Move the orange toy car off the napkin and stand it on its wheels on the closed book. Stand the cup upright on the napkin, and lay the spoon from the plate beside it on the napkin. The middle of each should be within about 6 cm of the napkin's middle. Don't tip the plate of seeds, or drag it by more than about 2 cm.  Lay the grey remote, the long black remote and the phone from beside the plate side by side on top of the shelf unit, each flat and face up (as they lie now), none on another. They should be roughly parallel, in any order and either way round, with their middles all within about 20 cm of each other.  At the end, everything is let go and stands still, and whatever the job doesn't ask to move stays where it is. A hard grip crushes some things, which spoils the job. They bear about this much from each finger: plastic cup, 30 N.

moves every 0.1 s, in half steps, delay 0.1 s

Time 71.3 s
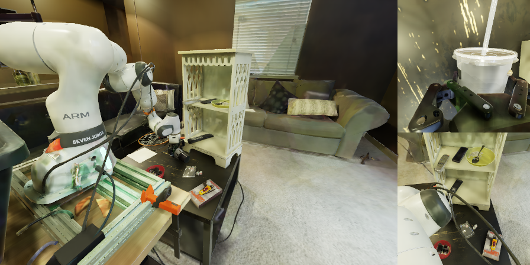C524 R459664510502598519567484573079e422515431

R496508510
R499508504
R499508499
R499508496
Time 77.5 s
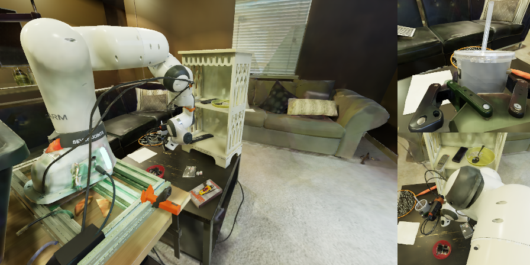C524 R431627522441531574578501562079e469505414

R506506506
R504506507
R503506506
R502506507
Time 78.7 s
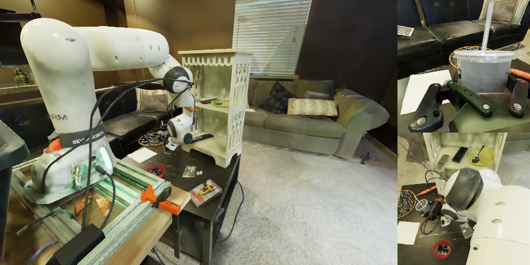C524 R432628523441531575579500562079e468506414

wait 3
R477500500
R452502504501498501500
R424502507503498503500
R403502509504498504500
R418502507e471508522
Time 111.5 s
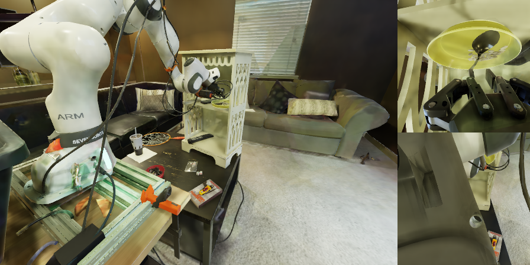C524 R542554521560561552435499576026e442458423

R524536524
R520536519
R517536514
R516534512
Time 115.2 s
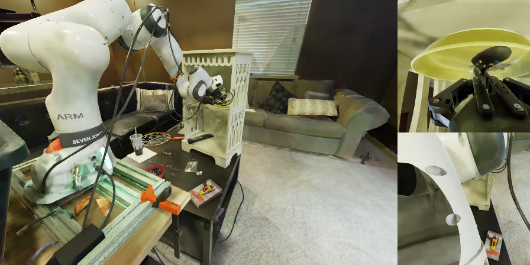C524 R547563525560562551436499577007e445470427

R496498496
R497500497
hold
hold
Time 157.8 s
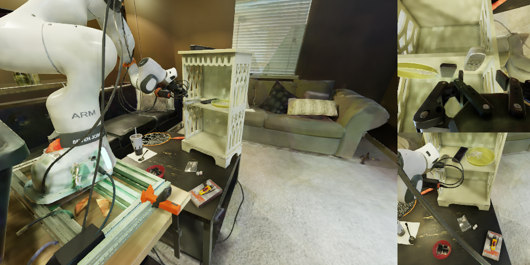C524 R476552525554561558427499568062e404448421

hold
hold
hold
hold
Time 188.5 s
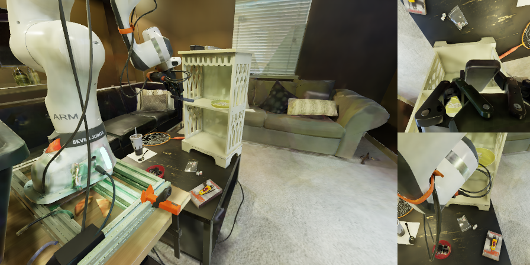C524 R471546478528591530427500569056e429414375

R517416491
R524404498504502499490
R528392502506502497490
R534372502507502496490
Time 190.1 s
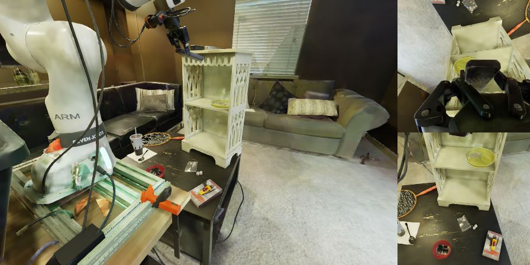C524 R485484469537589527438502578056e415411342

R551364530510498498490
R563368541508496497490
R577392561510492496490e522494558
R589418578511490494490e530492576
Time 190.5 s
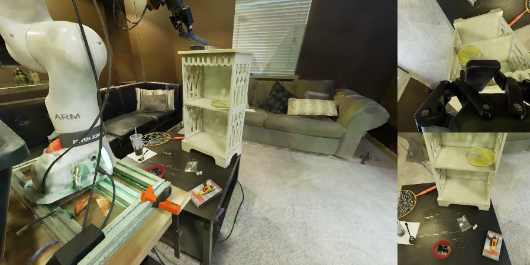C524 R491468470539587529439501579056e415411342

R598446592511486494490
R584466583508488494490
R587476592511486494490
R589482597513486493490
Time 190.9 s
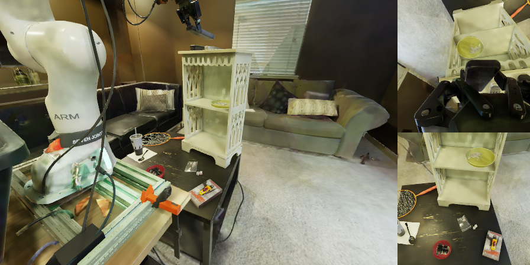C524 R499465476539586532436501577056e418410348

R598482603515484490490
R588480590514486491490
R591480590514486491490
R594480593515484490490
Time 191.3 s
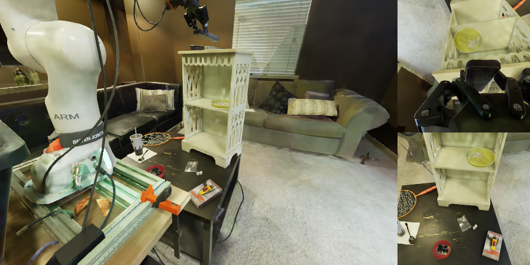C524 R508468484539585536432500574056e422411357

R602480599517482488490
R591478587514486488490
R595480589514486488490
R598480592515486487490
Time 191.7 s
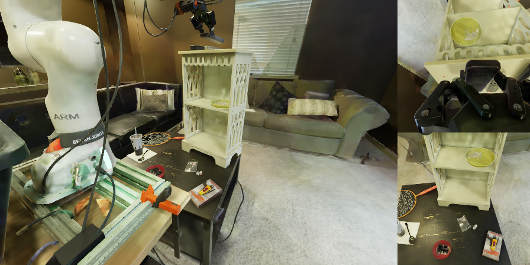C524 R516469492539583541428499570056e427412365

R604480597517484486490
R609494597515484484490
R605502593515486484490
R598506586514488486490
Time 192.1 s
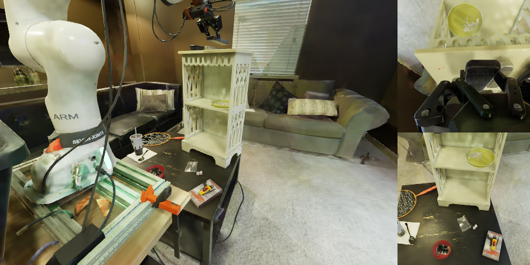C524 R525472501538580546424499565056e431414373

R581498572512490487490
R563498555511492488490
R550496543513494490490
R542496535513494490490
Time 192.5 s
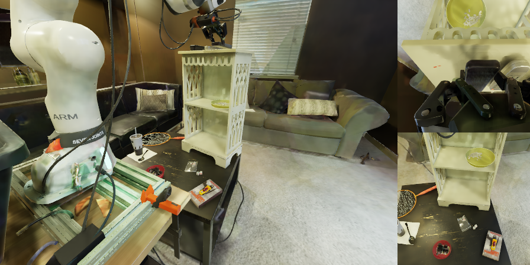C524 R530478506538579548422499563056e435417380

R539496529511496491490
R536496526511496491490
R533494523511496491490
R531496519510496493490
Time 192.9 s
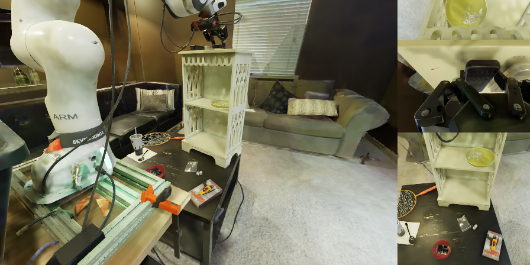C524 R531480508539578550422499562056e436418381

R531502519508496491490
R530506518507496493490
R530504518507496493490
R530502518507496493490
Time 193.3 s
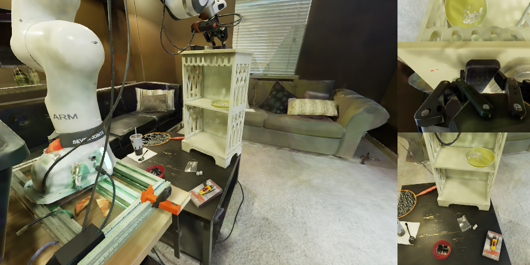C524 R531481508539577551422499562056e436418381

R529498519507496493490
R529498519506498494490
R530498518506498494490
R530498518506498494490
R527498518506498494490
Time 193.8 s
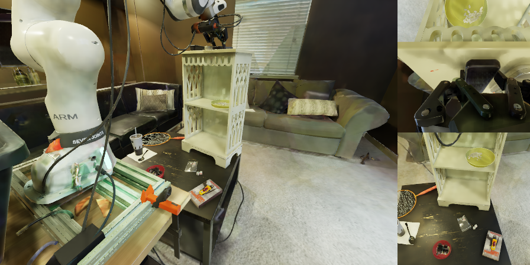C524 R532481508540576552421499562057e437418382

R523498514
R517500511
R510500507
R504500504
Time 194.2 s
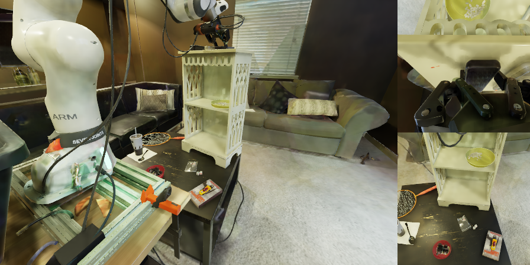C524 R535481510541574553421499561056e438419383

hold
R496500499
R494500497
R494500497
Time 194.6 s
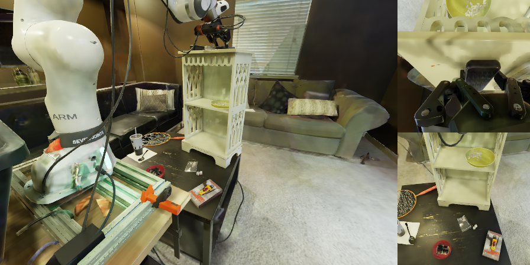C524 R536481511541574553421500561056e438419384

R494500497
R494500497
R494500497
R494500497
R494500497
R494500497499500501514
R494500497499500501514
R494500497499500501514
R497498497500500500508
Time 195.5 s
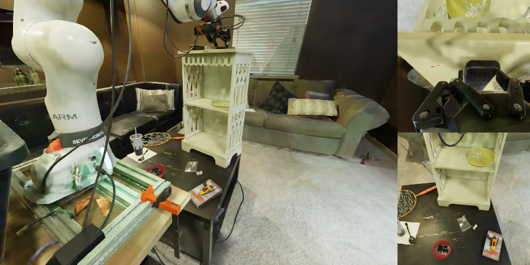C524 R535481511541575553421500561071e438419384

R500496497
R501496496
R501496496
R501496496
R501496496
R501496496
R501496496
R494478489
R487460482
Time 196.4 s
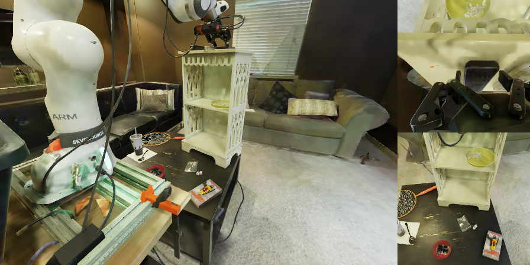C524 R535481510541574553421500561070e437419383

R474430467500500500515
R462408453499500501515
R452396443497500503512
R448392436
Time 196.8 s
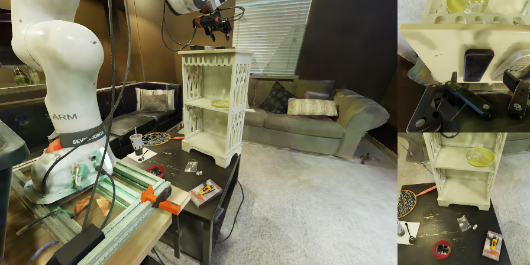C524 R532469506541573554421499561085e435416377

R455414443
R462436453
R477470469
R487494485
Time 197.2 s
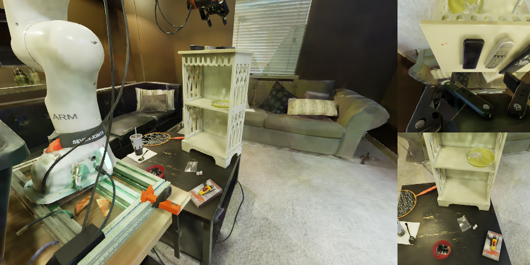C524 R526455499540574555420498560085e430413369

R496508496
R499512501
R499508501
R500504503
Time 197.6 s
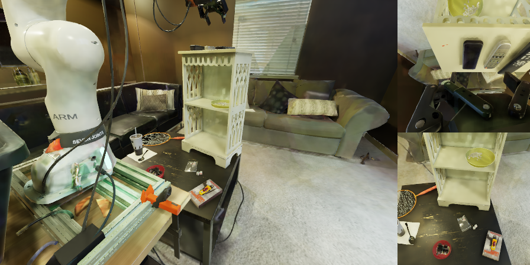C524 R526455498540574554420498561085e429412368

R500504503
hold
hold
R504500501
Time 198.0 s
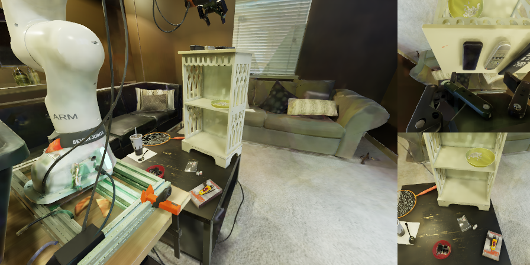C524 R525456498540575553421499561085e429412368

R504500501
R503500503
R501500504
R501498504
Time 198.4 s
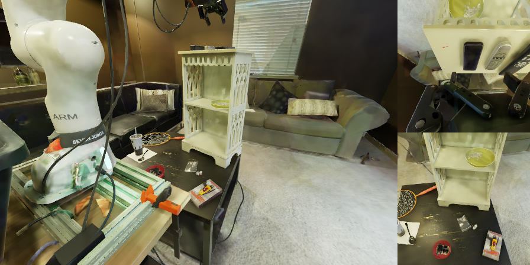C524 R526456498540575553421499561085e429412368

R501498504
R503498503
R503498503
R503498503
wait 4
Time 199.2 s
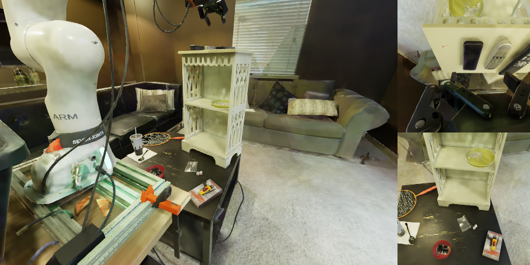C524 R526456499540575553421499561085e429413368

hold
hold
hold
hold
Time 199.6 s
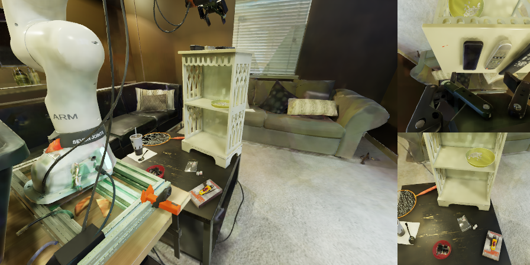C524 R526456499540575553421499561085e429413368

hold
hold
hold
hold
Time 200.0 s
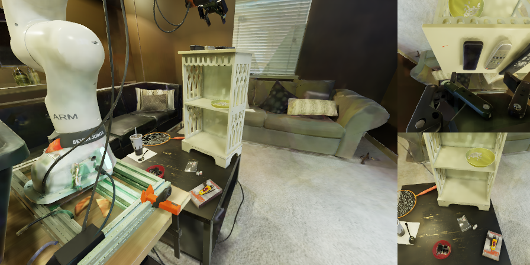C524 R526456499540575553421499561085e429413368

done
